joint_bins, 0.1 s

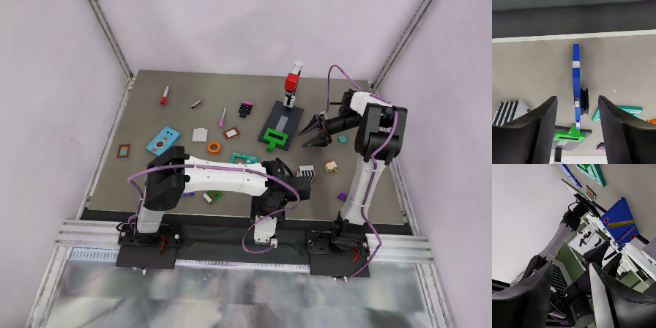R joints -7 127 95 -87 -61 4, 330 -193 133, -14 90 -41, -57 -41 -71, 41. L joints -80 114 92 -67 -1 102, 105 -69 85, 1 0 -100, 4 100 0, 47. Camera -192 -1 869, 49 1 -87, 4 -100 2

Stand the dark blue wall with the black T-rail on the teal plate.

128 128 128 128 128 128 116 128 128 126 130 128 128 133
